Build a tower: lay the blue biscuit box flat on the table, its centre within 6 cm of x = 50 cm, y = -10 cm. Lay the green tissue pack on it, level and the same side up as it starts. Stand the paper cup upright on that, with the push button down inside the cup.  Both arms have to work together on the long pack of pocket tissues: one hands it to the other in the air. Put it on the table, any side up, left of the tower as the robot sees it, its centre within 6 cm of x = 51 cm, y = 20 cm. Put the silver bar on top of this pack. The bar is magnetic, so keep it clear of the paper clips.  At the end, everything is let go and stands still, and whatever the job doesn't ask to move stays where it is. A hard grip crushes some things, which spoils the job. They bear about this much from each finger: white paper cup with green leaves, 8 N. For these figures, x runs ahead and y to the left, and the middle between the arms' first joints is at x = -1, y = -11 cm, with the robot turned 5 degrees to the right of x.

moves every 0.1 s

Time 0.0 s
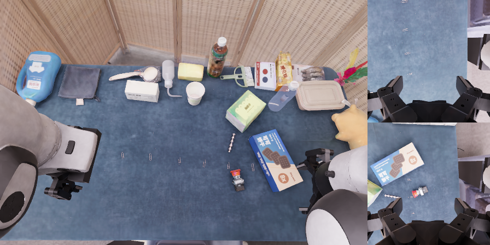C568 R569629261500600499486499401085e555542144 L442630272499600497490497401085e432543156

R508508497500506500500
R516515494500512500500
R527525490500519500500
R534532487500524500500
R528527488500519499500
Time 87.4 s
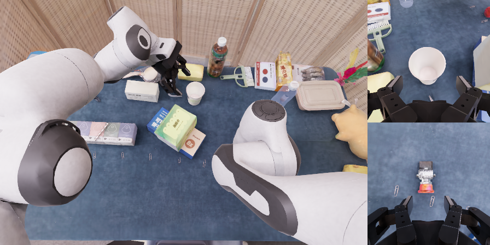C568 R548685283503598482402499479052e556541210 L504680359560576477464500407085e439583267

R509515497 L497509505
R509512497 L498506503
R509510498 L499503502
R509509498
R509509498
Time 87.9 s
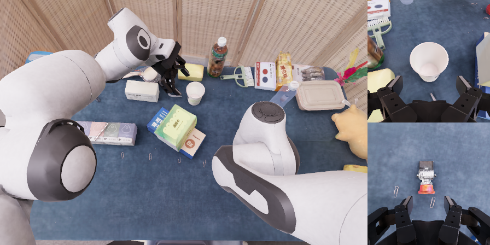C568 R549687283504598482402500479052e556542212 L504682360560576477464500407085e439586268

R508508497 L500498499
R505506498
R502503499
hold
hold
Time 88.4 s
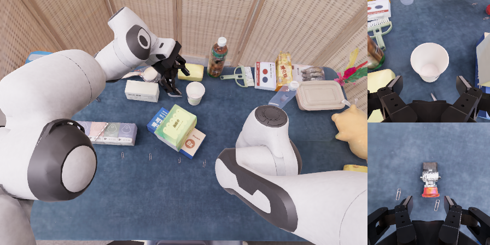C568 R551689282504598483402500480052e557542213 L504681360560576477464500407085e439586268

R498499500
hold
hold
hold
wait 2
L505506497
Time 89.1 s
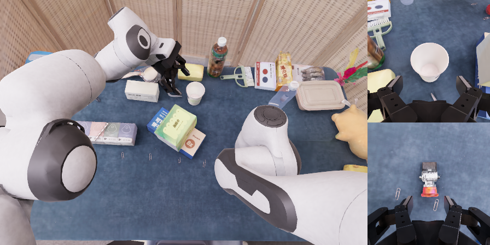C568 R551689282504598483402500479052e557542213 L504682360560576477464500407085e439586268

L510512496
L515518495
L519523496
L519526498
L519527500
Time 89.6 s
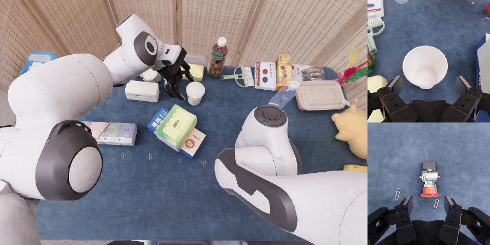C568 R551689282504598483402500479052e557542213 L508686357559576474462498407085e441587268

L516523502502498500500
L513518503502498500500
L510513505502497499500
L507510506502497499500
L506508507502497499500
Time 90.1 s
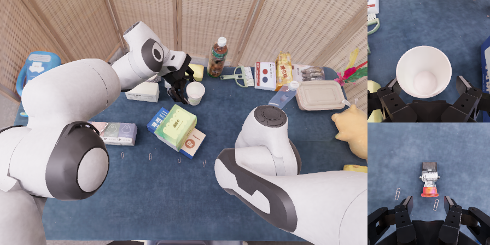C568 R551689282504598483402500479052e557542213 L512692355559577474462497408085e443590269

L506507506502497499500
L506506507502497499500
L506505507502497499500
L506505507502497499480
L505505507502497499480
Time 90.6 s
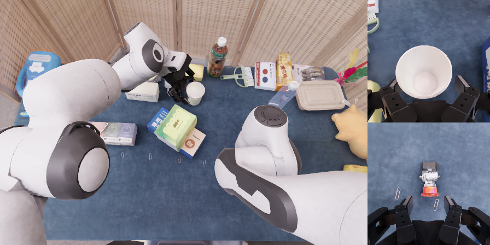C568 R551689283504598483402500479052e557542212 L512692355559577474462498407076e443590269

L505505507502497499484
L505504505501498499494
L504502503
L504500502
L503498502
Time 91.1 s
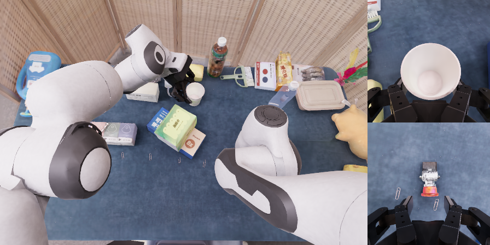C568 R551689283503598483402500479052e557542212 L513694356559577476464499407065e443591269

L502498502
L501498502
L500498502
L500499502
L500495501
L500491501
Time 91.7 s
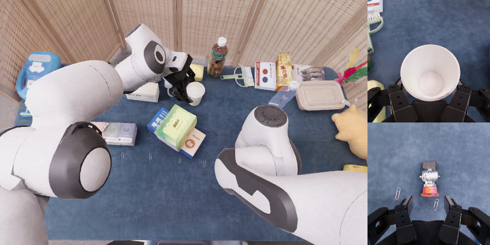C568 R551689283503598483402500479052e557542212 L513693357560577477464500407065e443591269

L500487500
L499484499
L498478497
L497473494
L496463492
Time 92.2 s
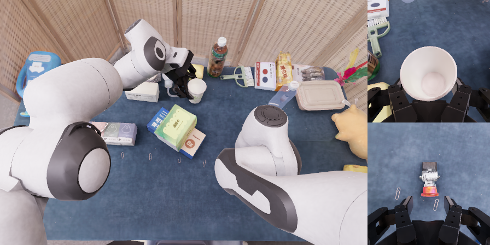C568 R551689283503598483402500479052e557542212 L515689359560577479465501406065e443589269

L494455489
L493444486
L491437483
L490432480498502501500
L489430478498502501500
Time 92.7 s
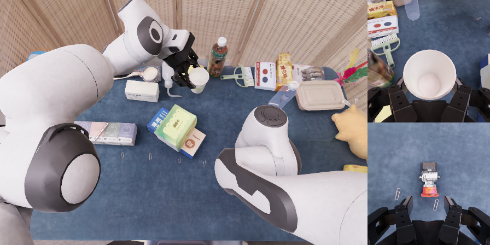C568 R551689282503598483402500479052e557542212 L515668360561576480466502406065e442580264

L485435467497498501500
L481441458497495502500
L476460446497492502500
L472477438497489503500
L472491441498489503500
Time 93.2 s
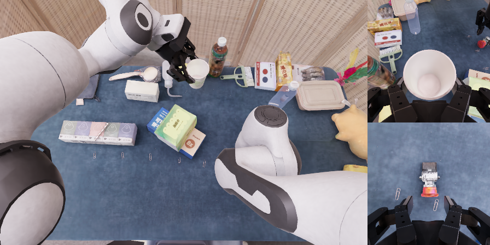C568 R551689282503598483402500479052e557542212 L512650353564575483472502404065e439564255

L470500438498488503500
L470503437499487503500
L472503442500488503500
L471504441501489504500
L471504442502490504500
